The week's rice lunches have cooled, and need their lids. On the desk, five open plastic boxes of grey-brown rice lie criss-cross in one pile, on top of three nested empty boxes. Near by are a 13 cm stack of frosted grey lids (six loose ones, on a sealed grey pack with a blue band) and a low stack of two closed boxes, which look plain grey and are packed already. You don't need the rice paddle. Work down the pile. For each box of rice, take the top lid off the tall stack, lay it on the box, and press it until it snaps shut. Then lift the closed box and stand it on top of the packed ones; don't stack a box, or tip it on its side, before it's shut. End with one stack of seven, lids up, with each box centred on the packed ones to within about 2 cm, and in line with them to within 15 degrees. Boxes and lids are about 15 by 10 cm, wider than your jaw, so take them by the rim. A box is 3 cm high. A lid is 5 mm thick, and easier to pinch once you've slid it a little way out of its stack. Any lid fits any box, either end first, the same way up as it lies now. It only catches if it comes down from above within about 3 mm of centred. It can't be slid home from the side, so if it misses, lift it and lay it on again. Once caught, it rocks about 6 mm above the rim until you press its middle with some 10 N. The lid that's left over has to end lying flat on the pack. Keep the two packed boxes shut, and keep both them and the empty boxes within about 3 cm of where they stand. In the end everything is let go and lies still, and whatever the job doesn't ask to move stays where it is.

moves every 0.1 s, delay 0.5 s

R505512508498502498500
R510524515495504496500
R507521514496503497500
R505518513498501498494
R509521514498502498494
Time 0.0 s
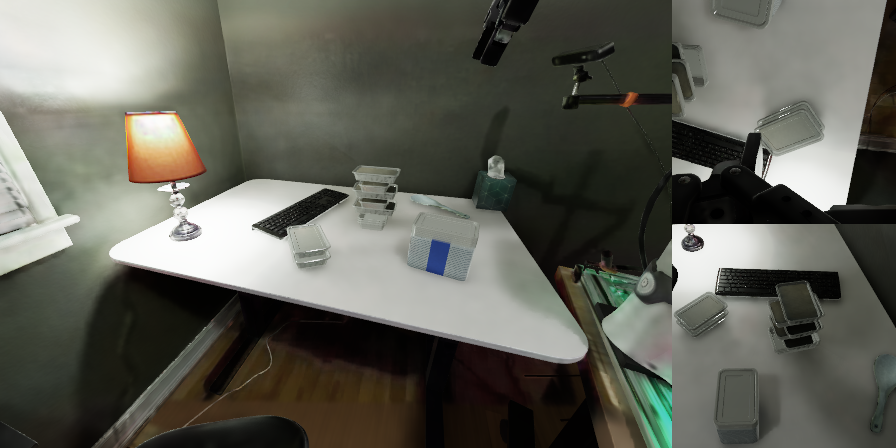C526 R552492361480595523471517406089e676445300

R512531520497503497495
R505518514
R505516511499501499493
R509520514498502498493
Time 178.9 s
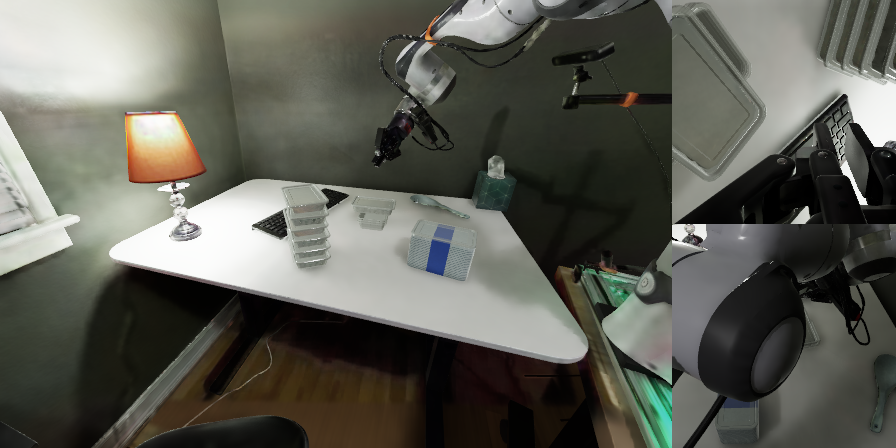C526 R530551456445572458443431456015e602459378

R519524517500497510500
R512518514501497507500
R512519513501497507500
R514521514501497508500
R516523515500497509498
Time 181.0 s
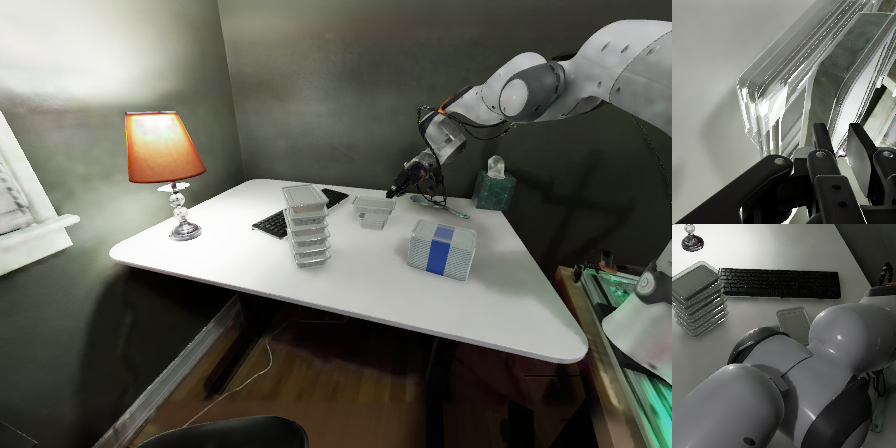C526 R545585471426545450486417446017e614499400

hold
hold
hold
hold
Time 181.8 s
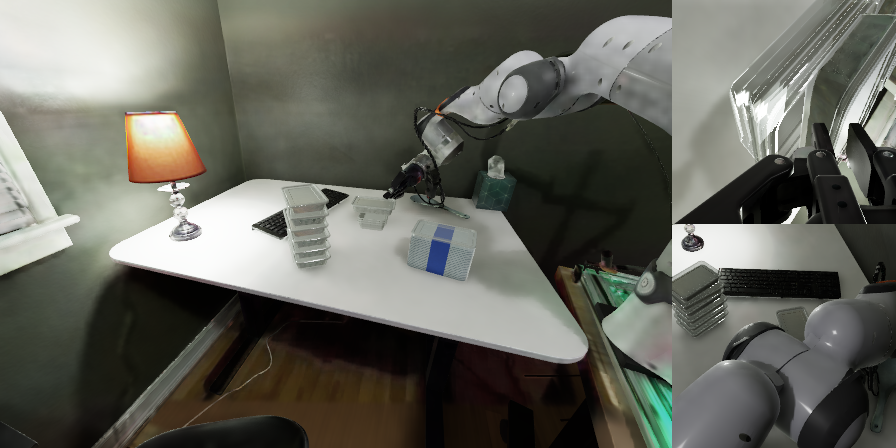C526 R543586469426545450486417446017e612497400

R500500500500500500483
R500500500500500500483
R500500500500500500485
R500500500500500500492
R500500500500500500492
R500500500500500500492
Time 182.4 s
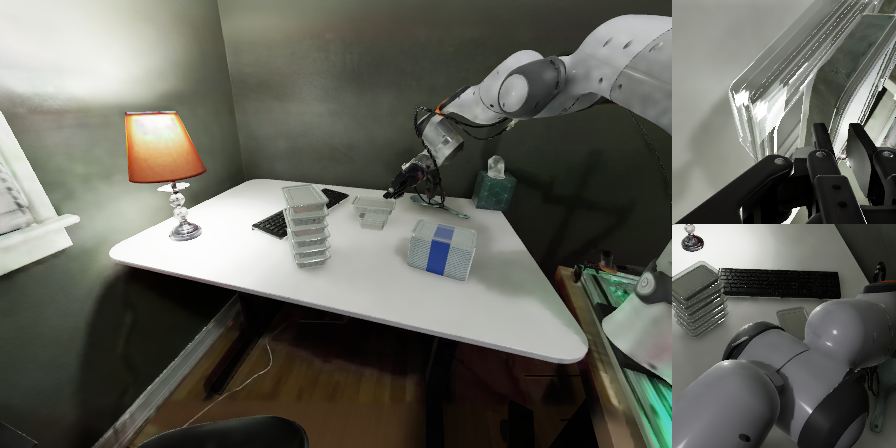C526 R543585469426545450486417446015e613497400

hold
R500499500
R500491499
R500482498
R498468495500503499493
R496461492499505499494
R488456483498510500500
R481454475496513502500
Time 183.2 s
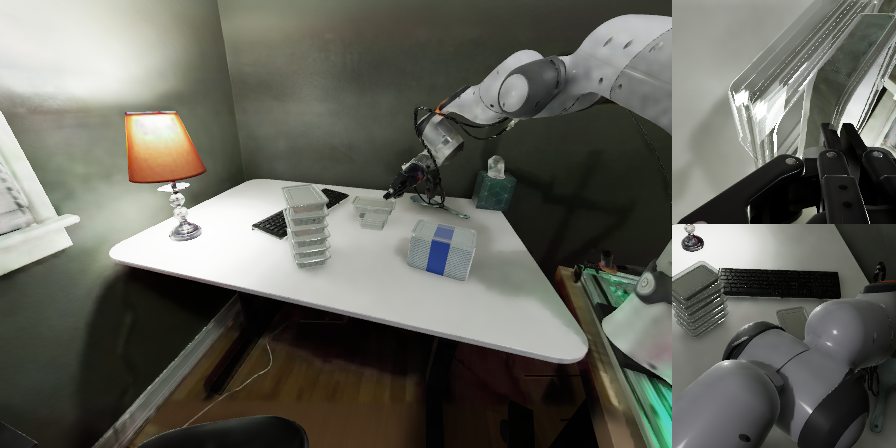C526 R543585469426545450486417446008e612494399

R475459467496515502500
R472461464497515502497
R470465463497514502497
R470467462497514502497
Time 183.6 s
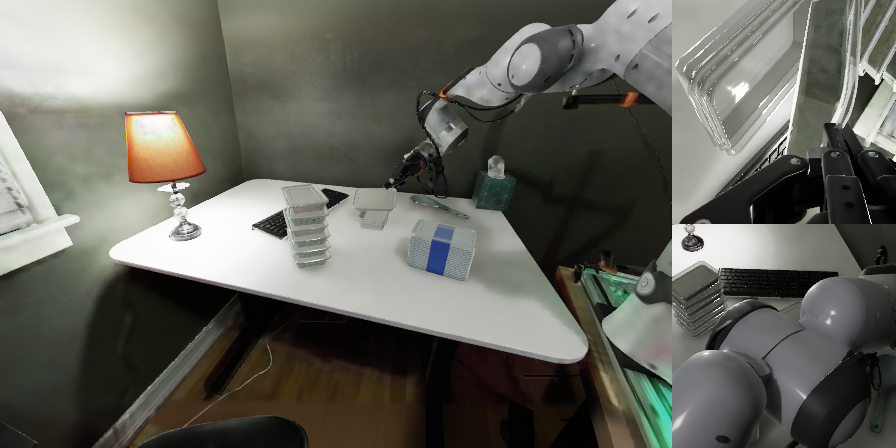C526 R541570466423545455481416448004e612479393

R475473468498512502497
R479479474499510502497
R481481478499508502497
R487487487499506502497
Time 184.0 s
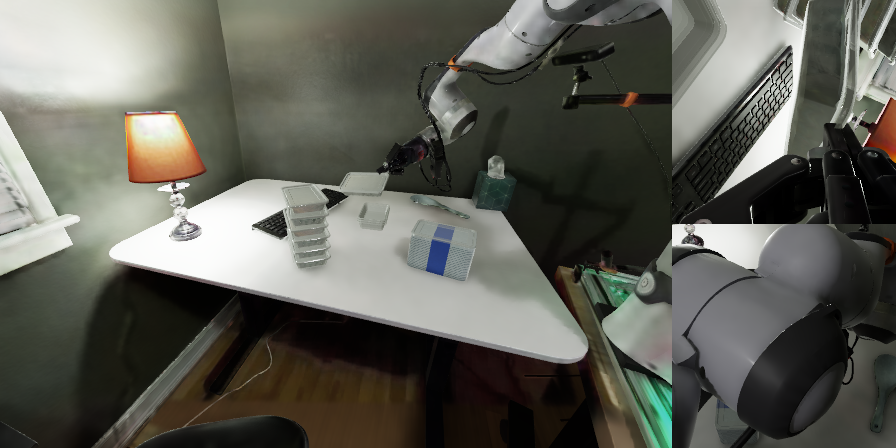C526 R530554452414541469474414457003e611457379

R486486484499506501497
R483484482498507502497
R478481475499509502497
R484485482499506502497
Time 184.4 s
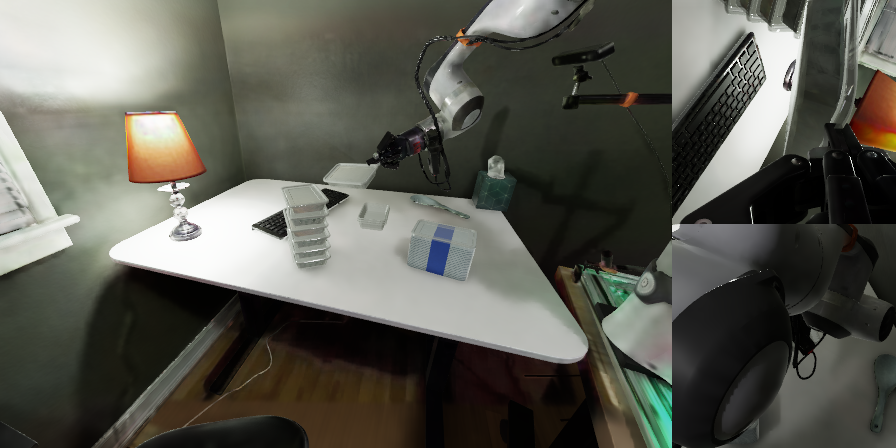C526 R520545440410539481469412463003e611444365

R486488484499507502497
R484487484498508503497
R477484474499509502497
R482486480500506501497
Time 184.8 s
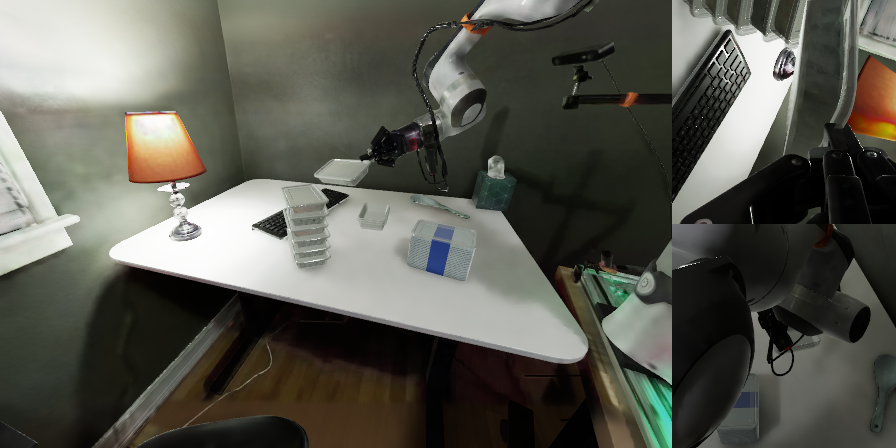C526 R513540431408538489467411468003e612439357

R485489486500507503497
R484491484499509504497
R477489473499510503497
R482489480499507501497
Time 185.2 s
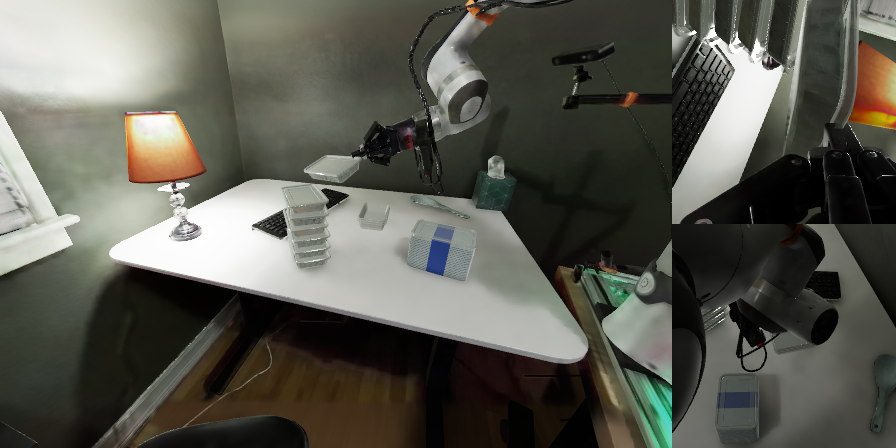C526 R507536422407536497466410473003e613435349

R483491485499508503497
R484496486499510504497
R479497477500510503497
R482494481500508502497
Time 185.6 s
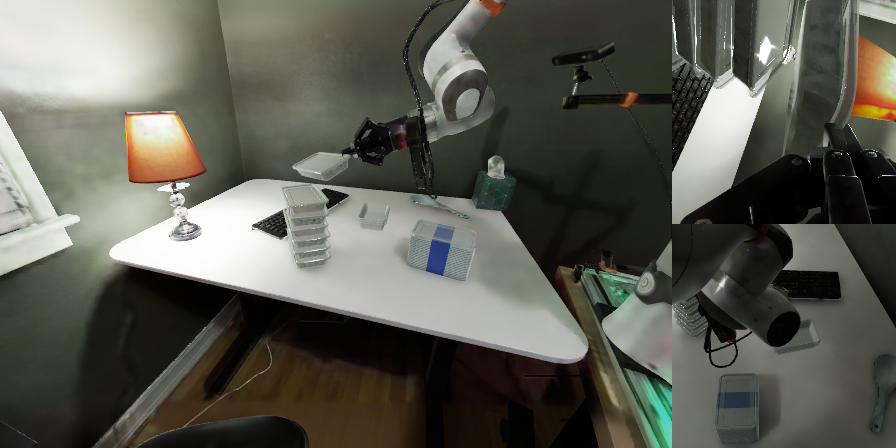C526 R500534413406535507465409478003e613433342

R489498494500508503497
R492505498500507503497
R492508496500506503497
R493503497500505503497
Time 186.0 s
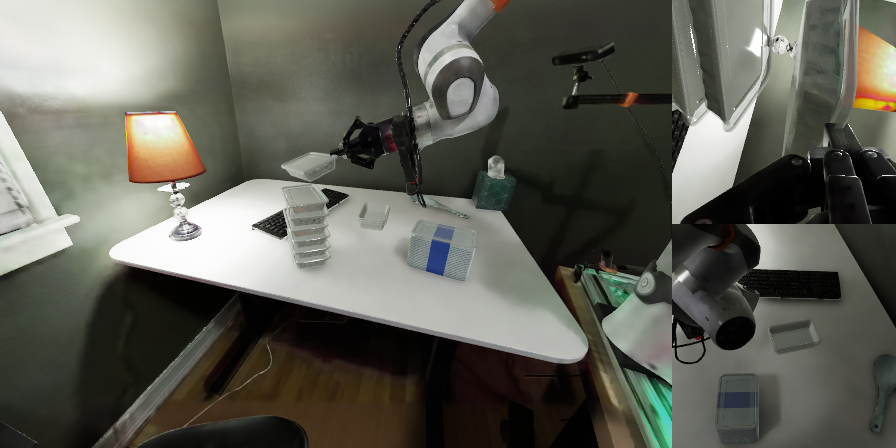C526 R493533404407533517464408483003e613432337

R494501499500504503497
R494501499500503502497
R494501499500503502497
R494501499500504502497
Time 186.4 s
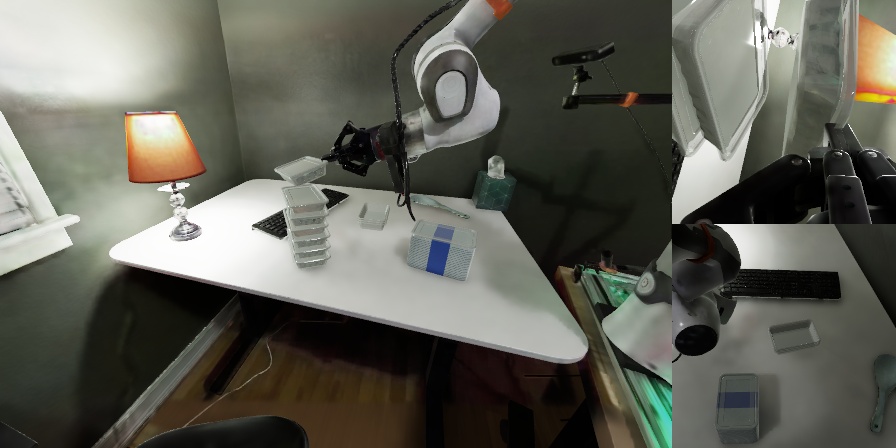C526 R490536401409531526465407487003e611432336

R494500499501504502497
R496499501501502502497
R497496502
R497495503
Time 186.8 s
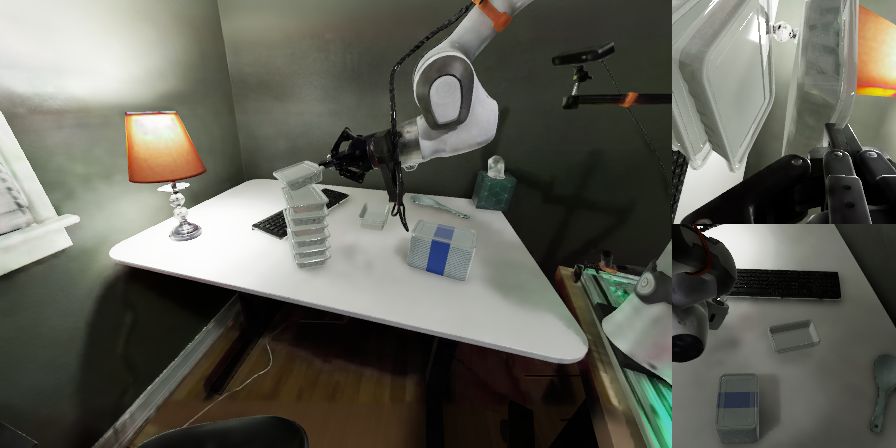C526 R489538400409530530465407489003e609433337

R497495503
R497495503
R497495503
R499497502
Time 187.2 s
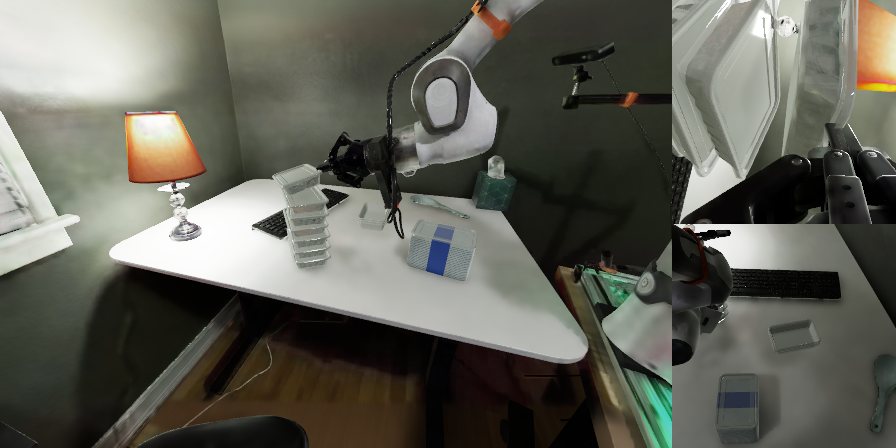C526 R488539399410529533466407489003e608433337

hold
hold
hold
hold
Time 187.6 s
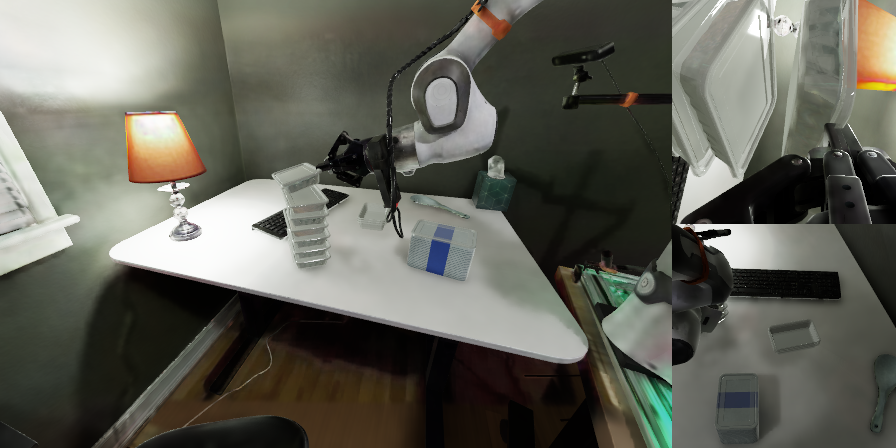C526 R488538399410529533467406489003e608433337

hold
R504506502500501505497
R509512504499501510497
R511519505500501513498
R509517504500501511498
R503509502500501509497
R502507501500501506498
R502507502501501505498
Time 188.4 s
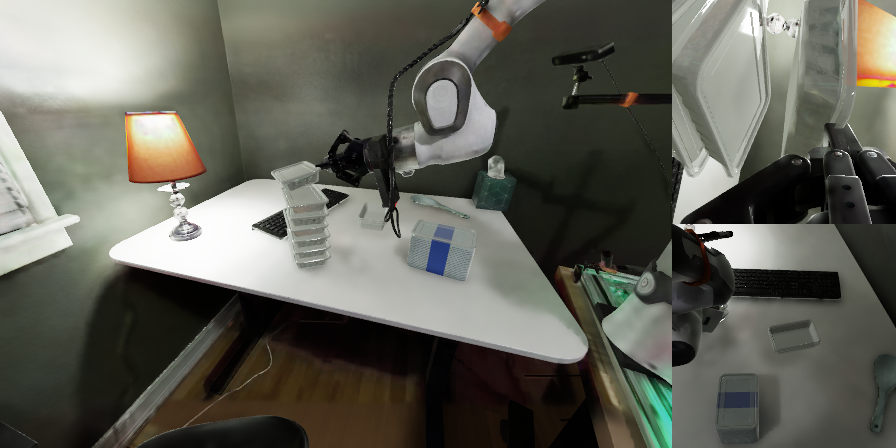C526 R489539400408522533473404491003e607434339

R502509502501501504498
R502507501500501503498
R502506501
R501506500
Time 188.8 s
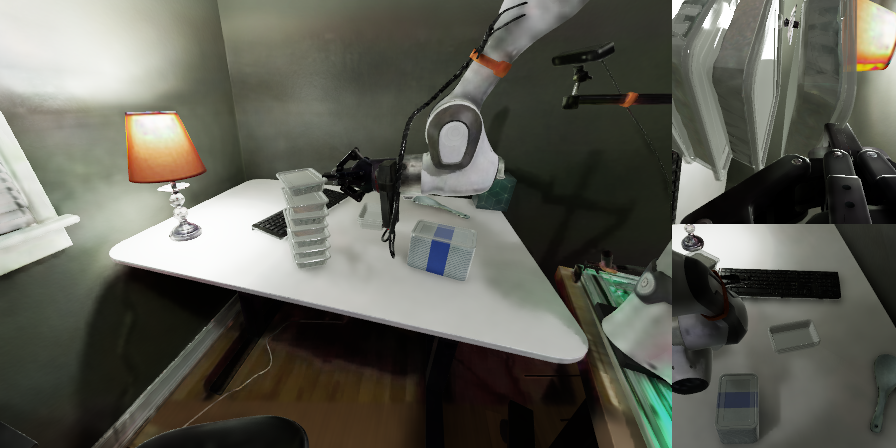C526 R491545401407510534486401491003e604437345

R501506501
R500504501
R500502501
R500502500
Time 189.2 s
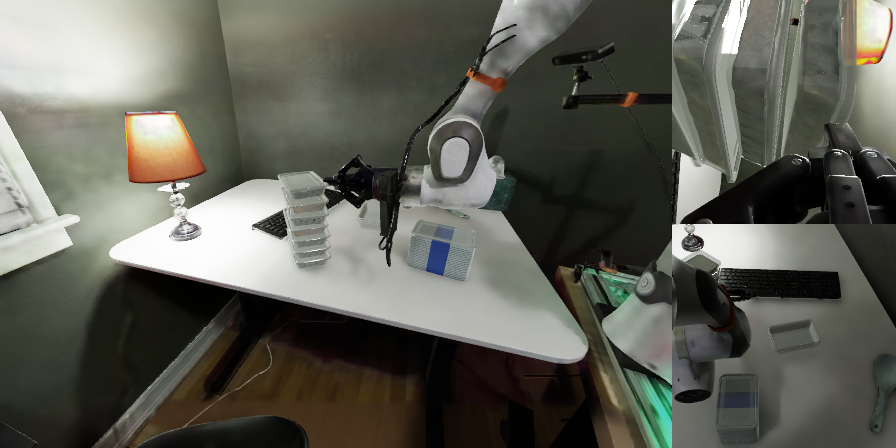C526 R492547401406506535490401491003e601439348

R501502500
R501502500
hold
hold
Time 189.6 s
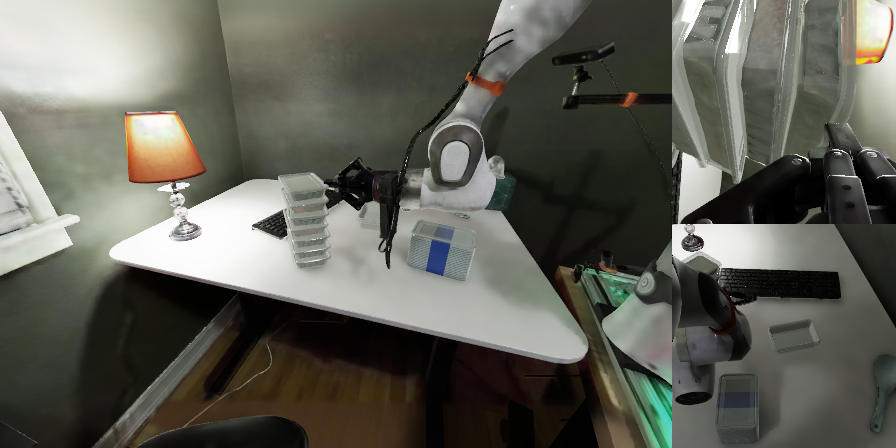C526 R492548402406506535491401491003e601439349

R500501500500500500514
R500501500500500500511
R500501500500500500510
R500501500500500500507
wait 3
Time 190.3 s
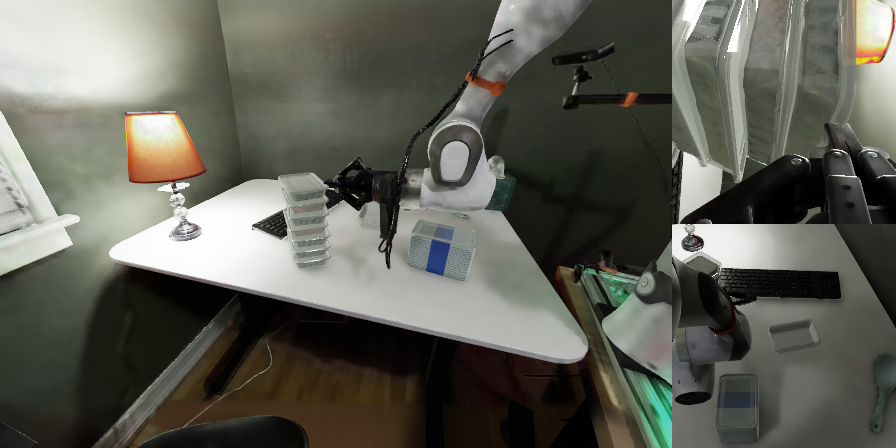C526 R492549402406506535490401491006e601439349

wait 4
R510499500
R520498500
R531491500499498496506
R534485499497495491506
R531473499496493487534
R528466499495493486529
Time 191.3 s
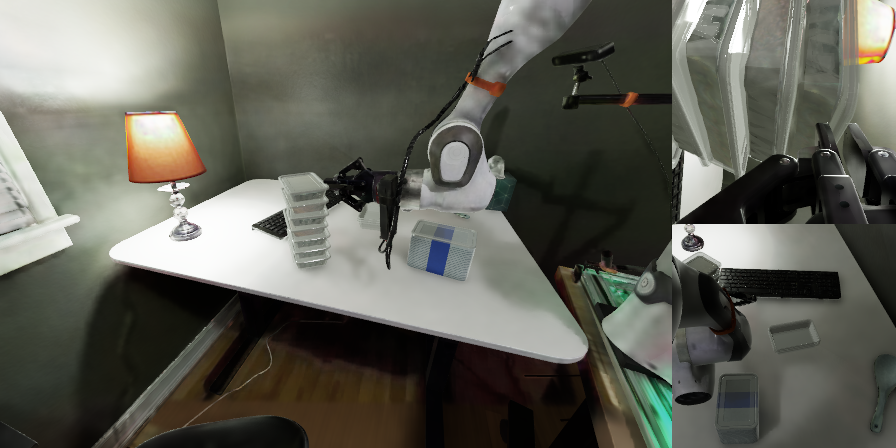C526 R492549402407506535490401491013e602438348

R522461498495493485539
R517457498496493485530
R508472499498495491521
R502493499499498497513
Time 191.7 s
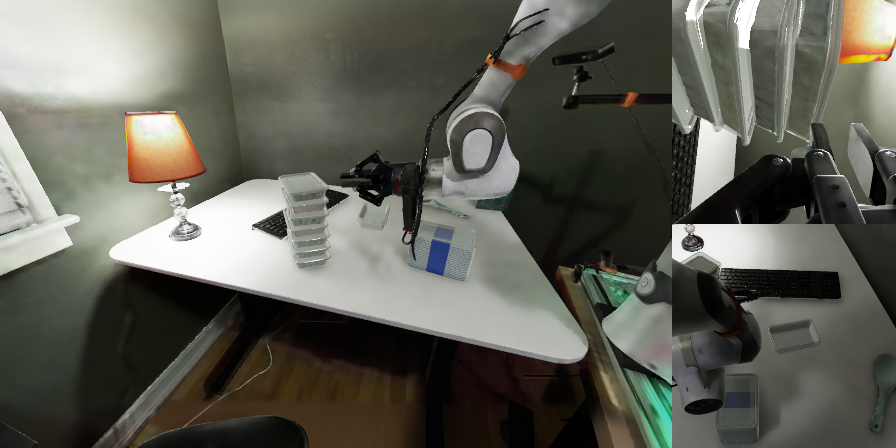C526 R505544402406517530480402493021e612433339

R501509499
R501503502
R501496500
R501498499
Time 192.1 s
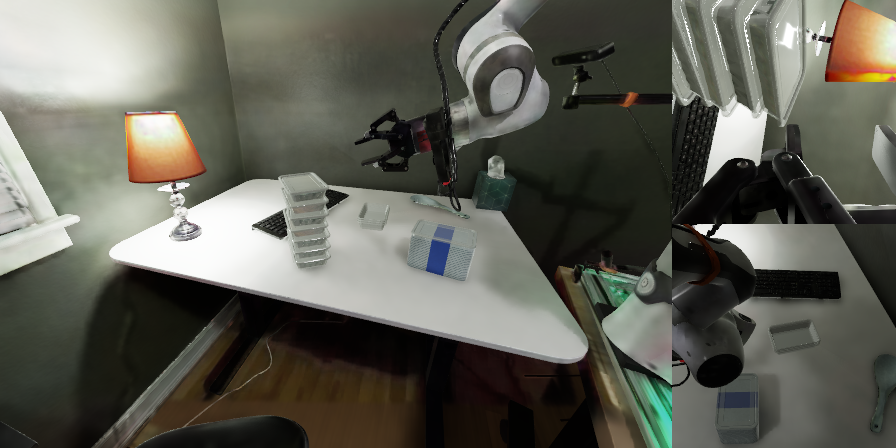C526 R512527402409535521463407494057e624429325

hold
hold
hold
hold
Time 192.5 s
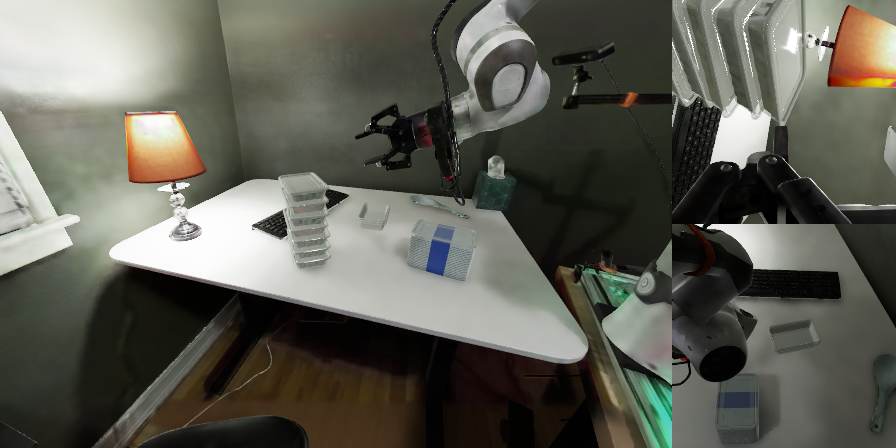C526 R512529402408535521464407495061e625429324

hold
hold
hold
hold
